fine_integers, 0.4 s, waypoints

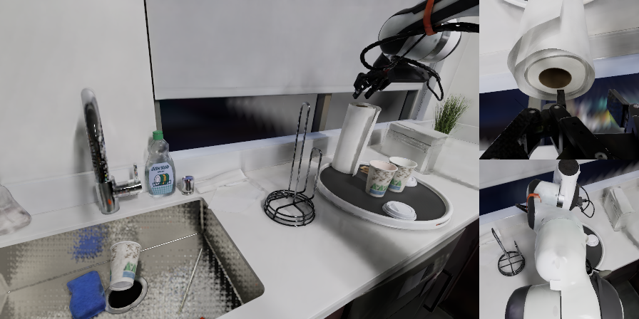R 784 -199 341, 58 -8 -81, 12 99 -1, 45. Camera 125 554 450, 85 -35 -40, -37 -93 5
78373,-19939,34135,1423,25197,-629,4530

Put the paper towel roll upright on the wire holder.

80201,-20396,34559,1824,25288,-512,4564
